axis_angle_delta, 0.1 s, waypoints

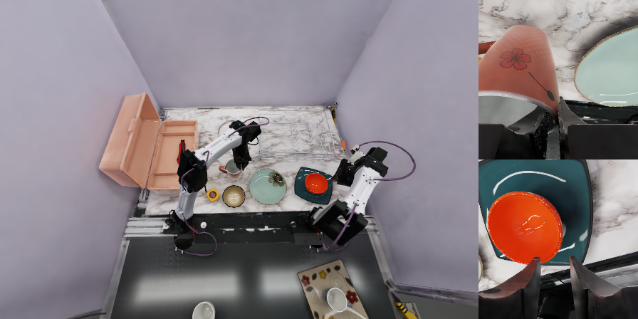R 174 -405 146, 42 2 -91, -38 -90 -20, 28. L 251 31 130, 1 2 -100, 14 -99 -2, 9. Camera -167 41 950, 49 0 -87, -1 -100 0

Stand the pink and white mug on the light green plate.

right position: 0.0 0.0 -0.1; rotation: -0.57 -0.38 -0.73 0.3; gripper: 2.8
left position: -1.0 -0.1 1.5; rotation: 0.07 0.03 -1.00 12.4; gripper: 0.0
